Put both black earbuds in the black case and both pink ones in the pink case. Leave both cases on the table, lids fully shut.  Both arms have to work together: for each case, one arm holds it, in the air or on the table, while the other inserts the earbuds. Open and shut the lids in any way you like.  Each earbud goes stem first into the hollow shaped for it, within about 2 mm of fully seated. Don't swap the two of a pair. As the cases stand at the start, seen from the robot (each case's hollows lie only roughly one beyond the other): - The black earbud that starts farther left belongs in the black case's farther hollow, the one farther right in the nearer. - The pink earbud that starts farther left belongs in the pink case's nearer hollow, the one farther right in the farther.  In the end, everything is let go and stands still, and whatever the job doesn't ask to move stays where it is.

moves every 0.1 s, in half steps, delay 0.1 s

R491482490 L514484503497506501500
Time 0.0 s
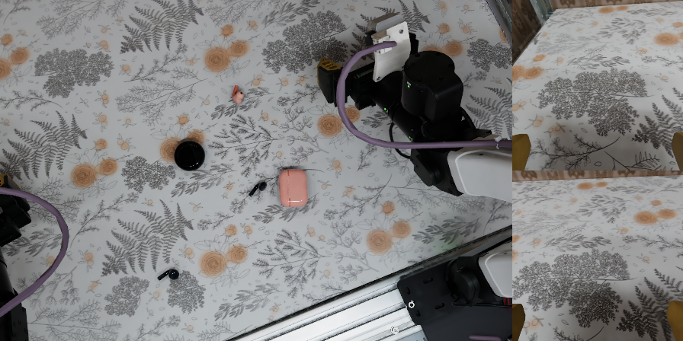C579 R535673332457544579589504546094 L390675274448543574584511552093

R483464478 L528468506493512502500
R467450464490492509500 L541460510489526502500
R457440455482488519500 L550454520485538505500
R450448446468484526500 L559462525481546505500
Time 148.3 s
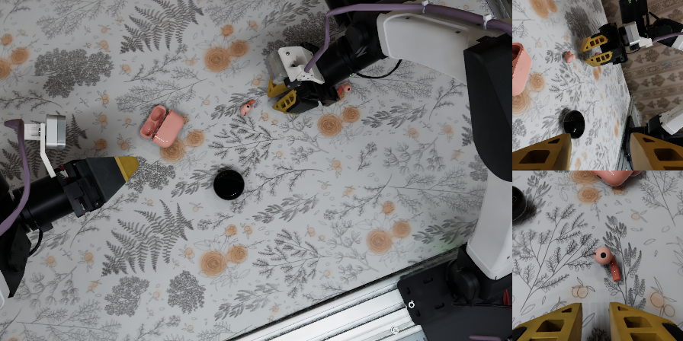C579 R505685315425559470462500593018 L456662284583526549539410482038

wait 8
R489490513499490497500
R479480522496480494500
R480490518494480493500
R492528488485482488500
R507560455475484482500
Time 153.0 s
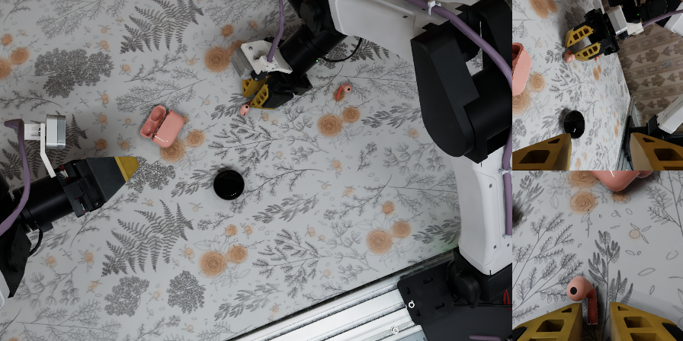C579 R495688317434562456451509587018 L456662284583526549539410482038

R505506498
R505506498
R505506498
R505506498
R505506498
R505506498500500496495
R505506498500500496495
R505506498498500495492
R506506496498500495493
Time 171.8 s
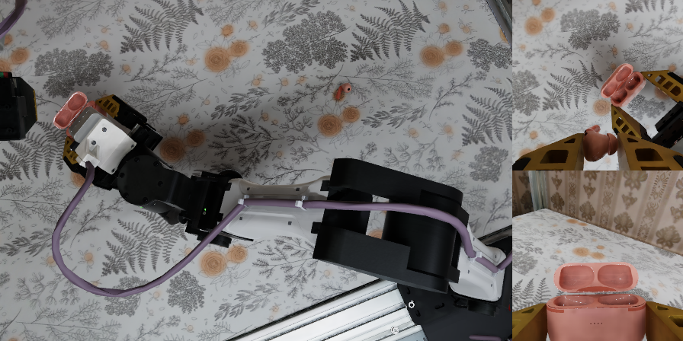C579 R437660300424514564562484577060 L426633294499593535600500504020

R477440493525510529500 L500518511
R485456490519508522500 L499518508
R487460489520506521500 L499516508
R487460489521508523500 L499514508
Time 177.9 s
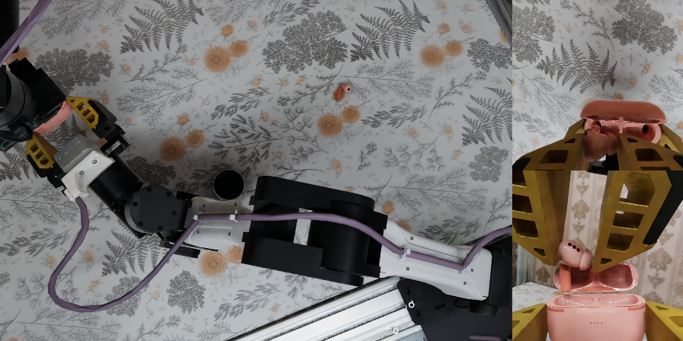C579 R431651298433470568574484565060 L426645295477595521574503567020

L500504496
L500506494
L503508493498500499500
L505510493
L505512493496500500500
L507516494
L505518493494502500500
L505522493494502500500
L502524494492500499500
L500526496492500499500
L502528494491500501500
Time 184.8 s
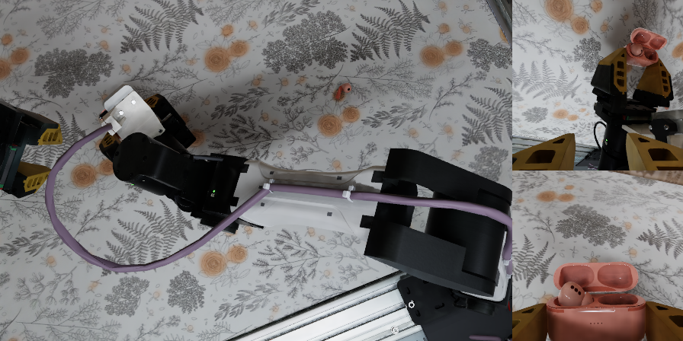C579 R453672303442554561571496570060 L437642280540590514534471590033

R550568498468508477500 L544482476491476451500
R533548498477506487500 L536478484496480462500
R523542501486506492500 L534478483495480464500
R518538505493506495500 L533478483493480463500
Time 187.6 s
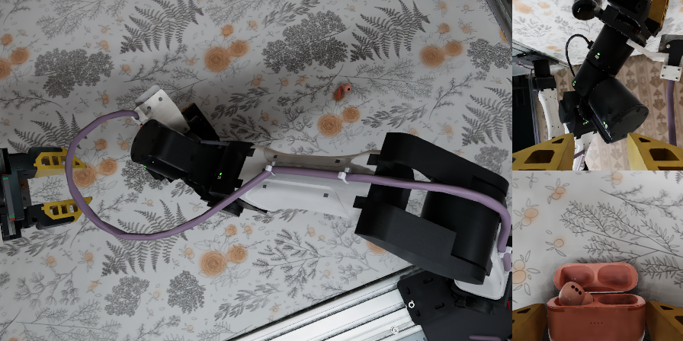C579 R461686303452571552573499568076 L448642273585546524478489597034

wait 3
R511468489
R519436479
R535418477502510501500
R545398483503522503500
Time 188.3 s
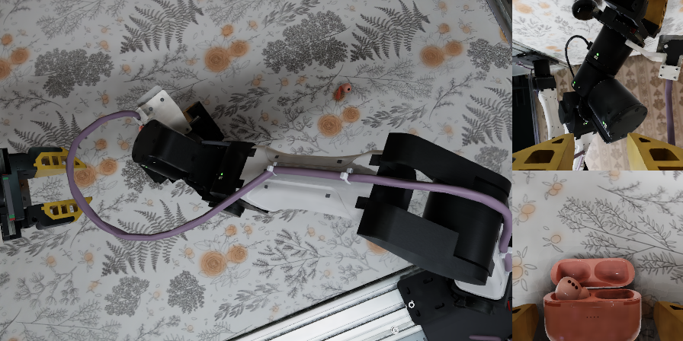C579 R464684303454572552574498567076 L448642273585546524478489597034

R561404487505534504500
R579428490506542502500
R600456496504544500500
R611472500503546497500
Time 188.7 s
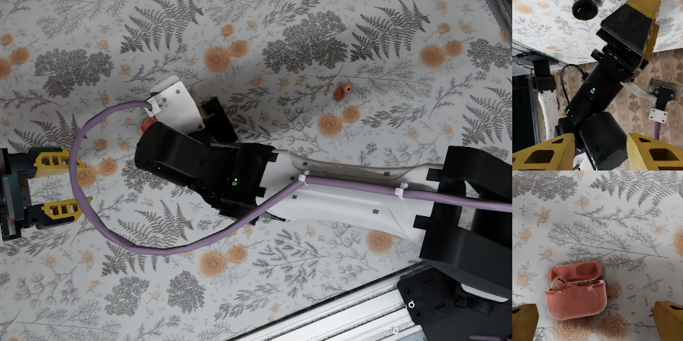C579 R470673302460568561583499556076 L448642273585546524478489597034

R596474501505538498500
R592472506506536500495
R596474507506536502495
R600476509506536502492
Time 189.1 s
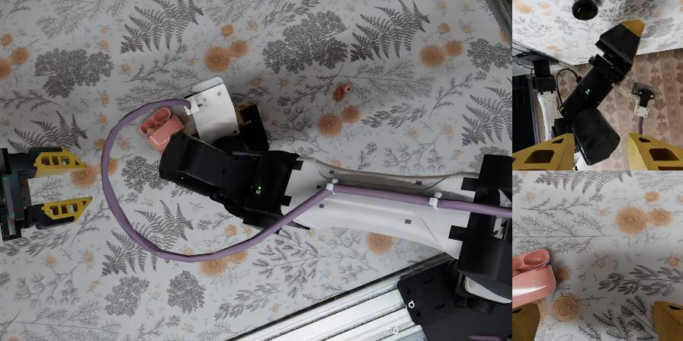C579 R484673303473568569592497539073 L448642273585546524478489597034

R603480512506536502490
R607484518507538503490
R607490518508538501490
R606494515508538501490
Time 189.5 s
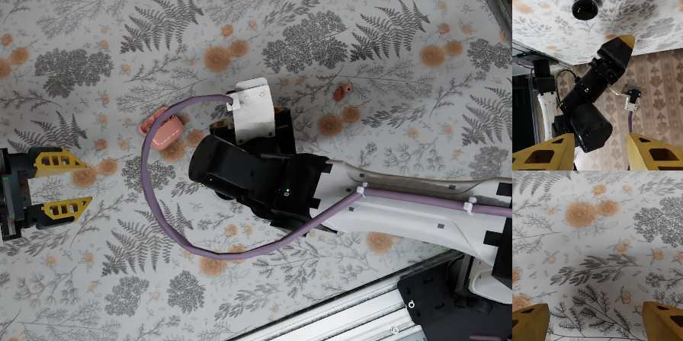C579 R499674305486566574598497521057 L448642273585546524478489597034

R603496516508536501490
R601498516506536500490
R600502519508538501490
R594506517508538501490
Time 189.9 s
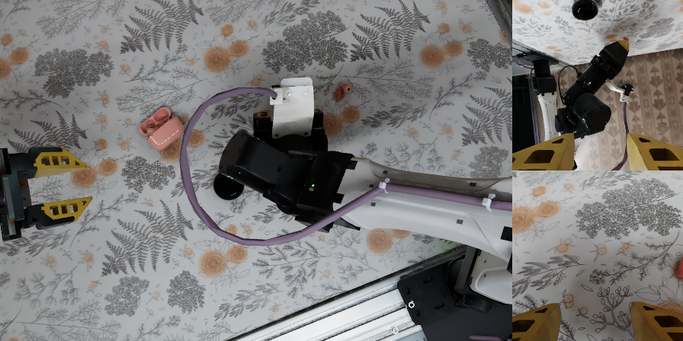C579 R513677308499564577600497504042 L448642273585546524478489597034

R585506514508534501490
R571506515508534501490
R557506514508530501490
R549508513508528501491
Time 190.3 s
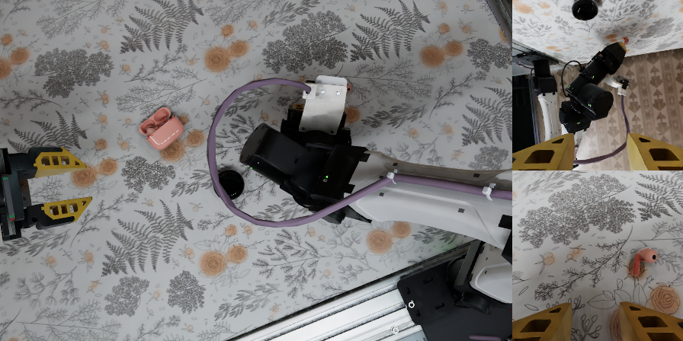C579 R522679310509562578599499489029 L448642273585546524478489597034

R546516507506524496495
R542516503502520494500
R533514502502514494500
R529512503502512494500
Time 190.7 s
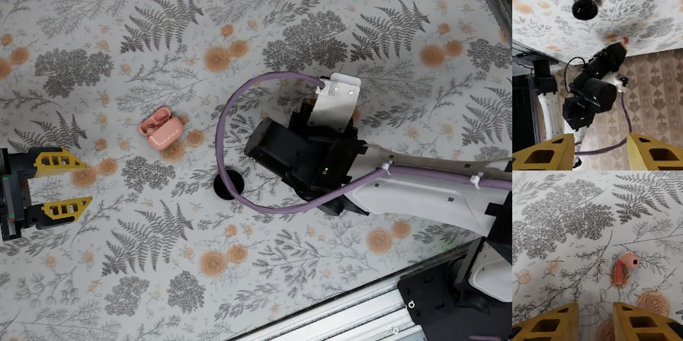C579 R526681312516561578598501478022 L448642273585546524478489597034

R527514502503510493500
R525516501501508492500
R525516501503508493500
R523512502502506494500
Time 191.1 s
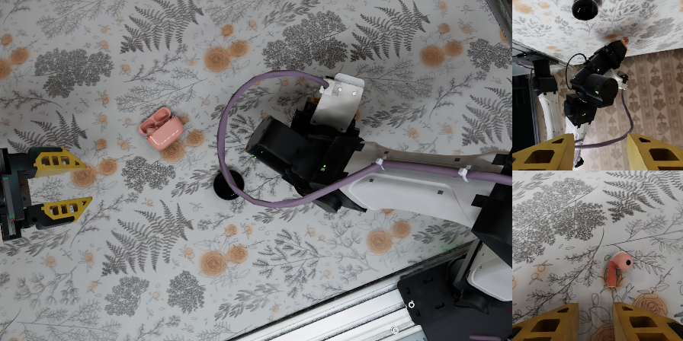C579 R528684313520560577597501474022 L448642273585546524478489597034

R522506500502506494500
R518502498500504494500
R516500498501504492500
R514500497501502492500
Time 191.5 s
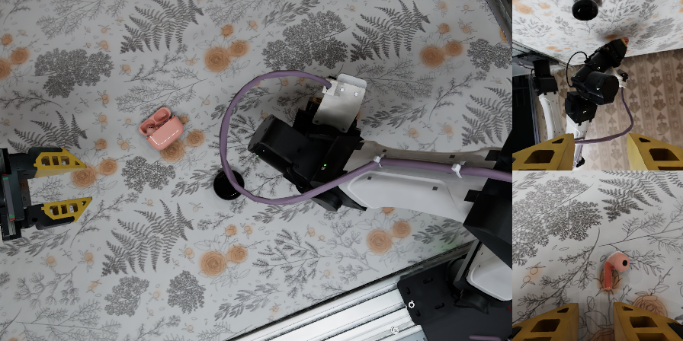C579 R529685314520560577596502473022 L448642273585546524478489597034

R514500497501502492500
R514498497500502494500
R512500496498502493500
R510502495
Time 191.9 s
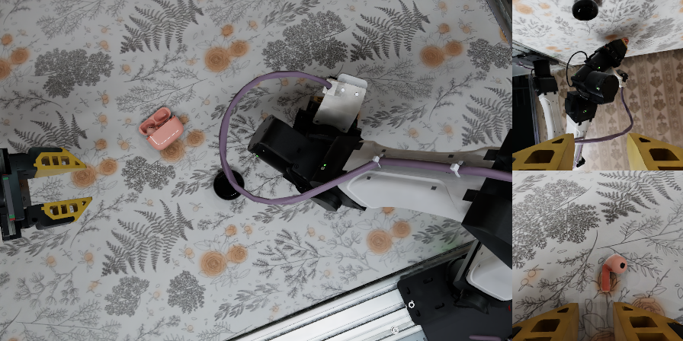C579 R529685314522559578596502472022 L448642273585546524478489597034

R508502497
R505502498
hold
hold
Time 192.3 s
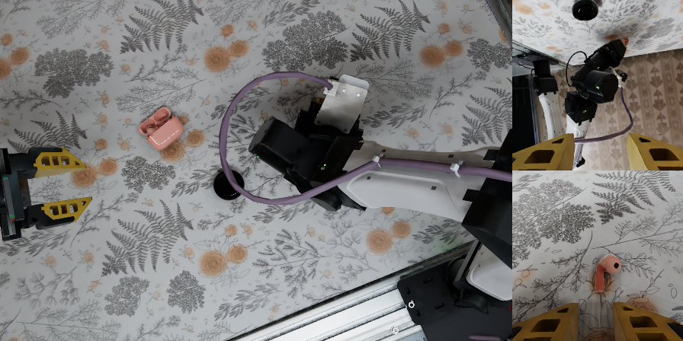C579 R530685314523559578596499472022 L448642273585546524478489597034

hold
hold
hold
R503504510501500503500
R507508516
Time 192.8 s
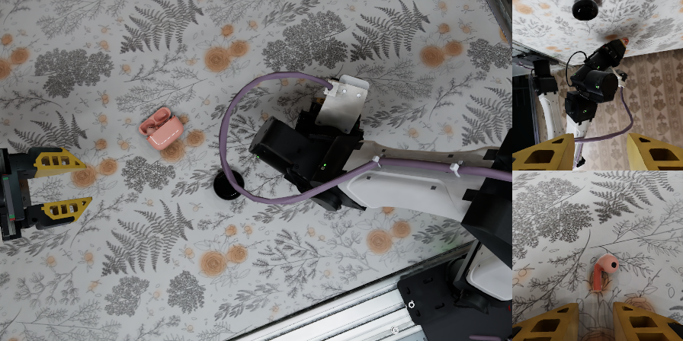C579 R531685313524559577596499472022 L448642273585546524478489597034

R507510520500500504500
R502512516
R494510515500496504500
R490512513500494504500
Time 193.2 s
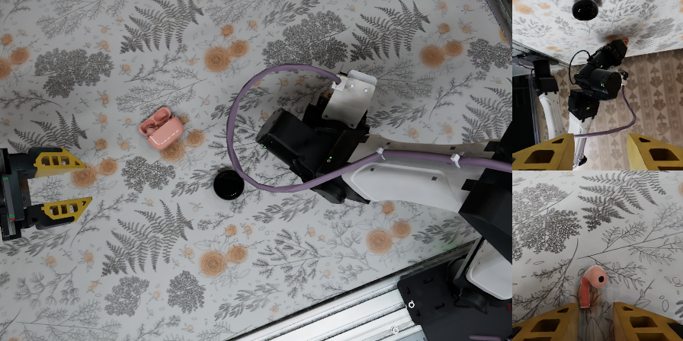C579 R534686316526558577595499468022 L448642273585546524478489597034

R490514513499494504500
R492516514499494504500
R491514512499492504500
R489510506499492504500
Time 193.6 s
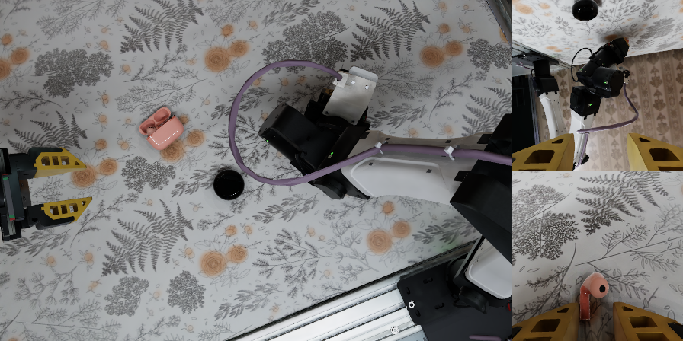C579 R535688318527558577595499467022 L448642273585546524478489597034

R486506503498492506500
R484504502498492506500
R485506501498492506500
R485506501498492506500
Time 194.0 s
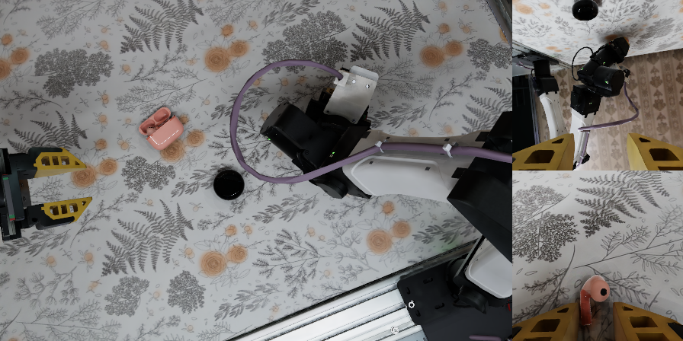C579 R535688318526558577595500468022 L448642273585546524478489597034

R487504499499494504500
R489504500497496503500
R493504497
R494504498
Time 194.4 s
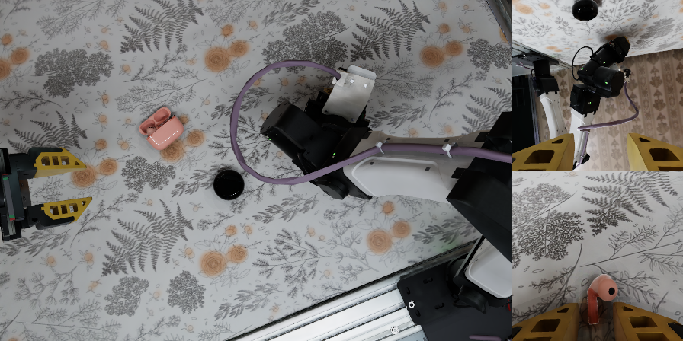C579 R534688319524558578595500470022 L448642273585546524478489597034

R494504498
R494504498
R494504498
R496504499
R496502499
hold
R496502499
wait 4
R498502499499498502495
R499502497499500502495
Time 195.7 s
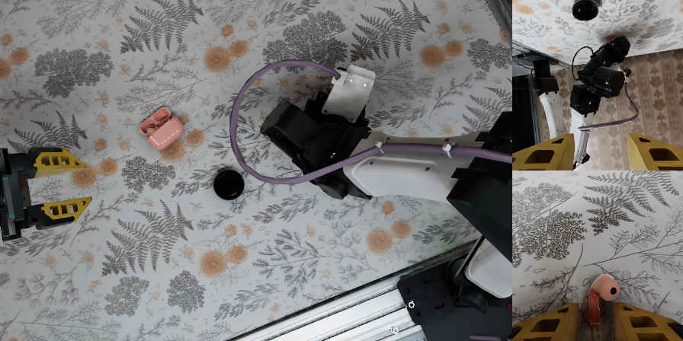C579 R534688319524558578595500470021 L448642273585546524478489597034

R501502498500500500490
R501502498500500500491
R501502498499500502493
R503502499500500500495
